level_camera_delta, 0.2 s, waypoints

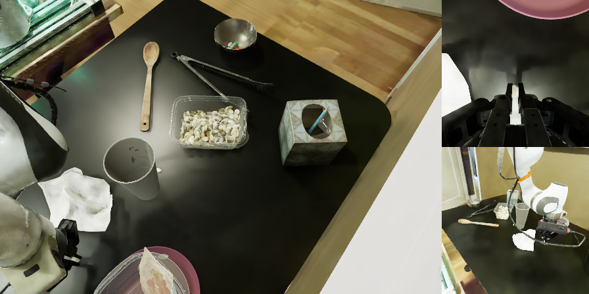R -306 696 89, 1 100 -3, -16 -3 -99, 10. Camera 723, 0 89 45, 100 0 0

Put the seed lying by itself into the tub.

R494429530502504500490
